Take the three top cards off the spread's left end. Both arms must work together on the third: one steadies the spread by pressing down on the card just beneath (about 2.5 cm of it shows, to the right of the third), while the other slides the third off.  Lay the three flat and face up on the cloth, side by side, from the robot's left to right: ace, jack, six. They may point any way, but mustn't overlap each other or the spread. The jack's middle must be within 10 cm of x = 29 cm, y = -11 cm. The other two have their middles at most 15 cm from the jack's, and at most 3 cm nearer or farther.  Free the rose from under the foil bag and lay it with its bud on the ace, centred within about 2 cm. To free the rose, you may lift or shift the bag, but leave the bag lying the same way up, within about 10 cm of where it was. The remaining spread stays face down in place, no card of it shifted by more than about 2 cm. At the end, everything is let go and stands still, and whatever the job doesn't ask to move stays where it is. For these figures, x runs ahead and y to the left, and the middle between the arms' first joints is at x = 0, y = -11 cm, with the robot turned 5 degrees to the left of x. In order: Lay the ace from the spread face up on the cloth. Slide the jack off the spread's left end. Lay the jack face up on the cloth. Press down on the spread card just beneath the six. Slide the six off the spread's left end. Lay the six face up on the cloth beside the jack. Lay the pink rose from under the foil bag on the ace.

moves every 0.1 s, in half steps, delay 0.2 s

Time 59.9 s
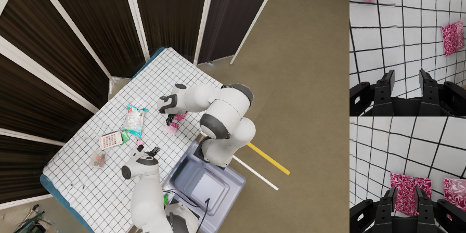C574 R490789320478587457540548578028e545638294 L470783271534587536560451563036e488637193

R502498509491500504500 L532506538
L523504533497500502495
R498500497 L529504541495502504495
L548506559494504505500
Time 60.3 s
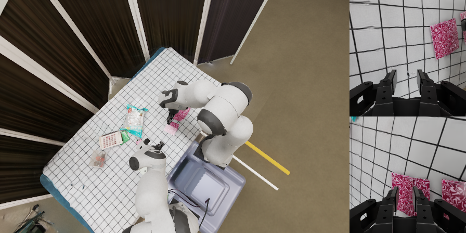C574 R490788322475583451538555574022e544639297 L478784280532588534562453563030e488639198

L532506538
L520508533
L522508541498502501500
L537510555
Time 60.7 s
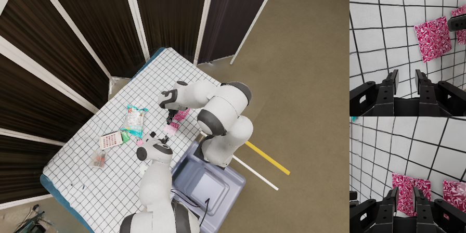C574 R490788321475583451538555575022e544639297 L486785289531590531564456563026e487642204

L525506539498500504500
L510506523
L507506522
L512508529
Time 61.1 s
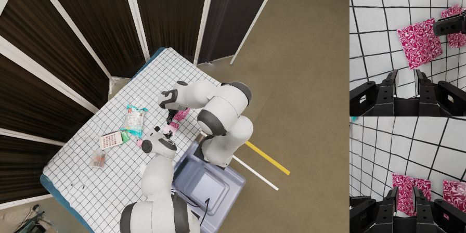C574 R490788321475583451538555574022e544639297 L491787297530591530566458563026e486644209

L508506524
L504502515
L504502512
L505504514
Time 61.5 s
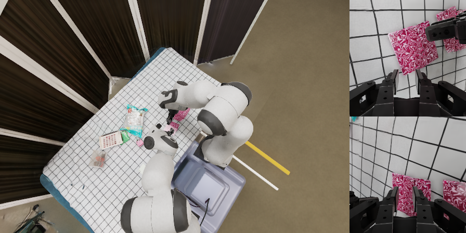C574 R490788321475583451538555574022e544639297 L493788301530591529566458563026e486646212

L505504516
L504502515
L503502510
L501502504
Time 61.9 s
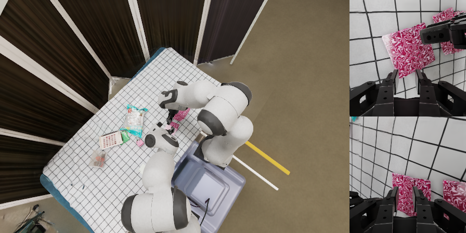C574 R490788321475583451538555574022e544639297 L495789304530591529566458563026e486647214

hold
hold
hold
hold
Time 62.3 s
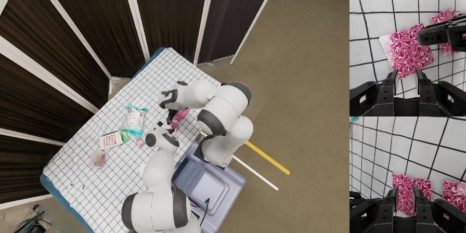C574 R490788321475583451538555574022e544639297 L495789305530591529566458563026e486648215

hold
R500516500 L506510508
R500532500 L513520517
R500538500 L513524517
R497528502 L506522511
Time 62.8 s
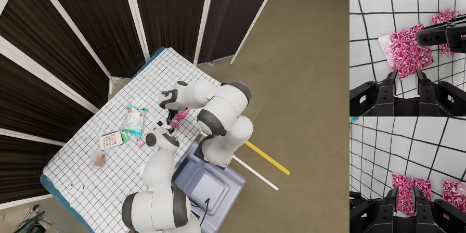C574 R490789321475583451538555574022e544639297 L496790306530591529566458563026e486649216

R494514502 L500514503
R497512502 L498512501
R498512501 L500510503
R498508501 L500510500
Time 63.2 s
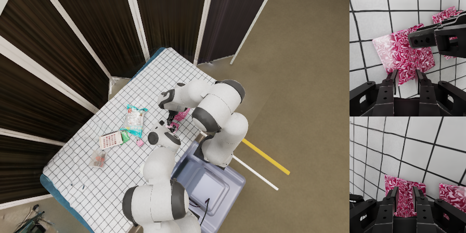C574 R490794321475583451538555574022e540641300 L497794308530591529566458563026e485652220

R500506500 L495508484
R500504500 L492508466
R500504500 L488506451
R500504500 L488502451
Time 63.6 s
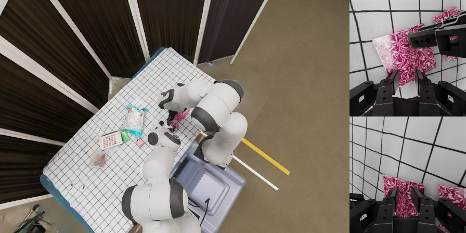C574 R490795321475583451538555574022e539642301 L496795307530591530566458563026e484652220

R500504500 L489496456
R500504500 L489496456
L487500447
L487502447
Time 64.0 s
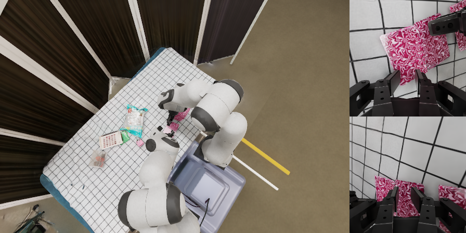C574 R490795321475583451538555574022e539642301 L494796298530591530566458563026e482650216

L493480468
L497458487
R499480498 L485448487508498491500
R499462496503498500500 L467458470516496485500
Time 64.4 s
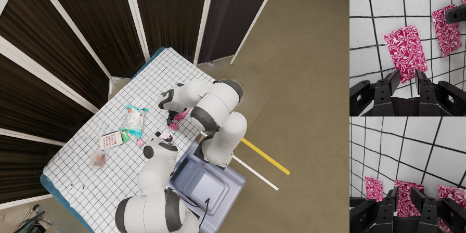C574 R490795321475583451538555574022e539642301 L491794290530591530566458563026e482647211

R496462478514498495510 L448472455524494479512
R494480459521500489510 L448470459526494478512
R495500464517500489507 L475478477516496488508
R494500466516498491509 L472478473516496488508
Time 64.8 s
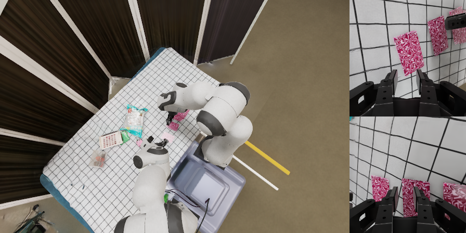C574 R489790321476585454537552577024e543639297 L485786286536585539559447560029e483641202

R494498472521500491509 L468474472519496483508
R496496468518500491508 L465478471517496487506
R493498458520500490510 L460480468516496488509
R494498469521500489510 L469476473518496484509
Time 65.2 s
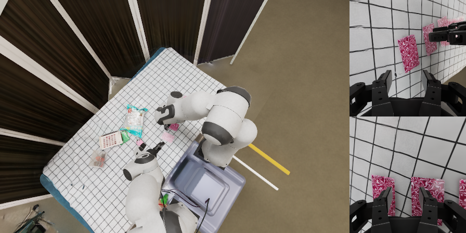C574 R487791312484593468540536584041e545637289 L477781279545572552549431554046e483639195

R494498472517498492510 L468476474517496487506
R495496464517498492514 L466482468516496488508
R497496480517500492510 L480482480513496487508
R495498471518500491507 L470478478517496487505
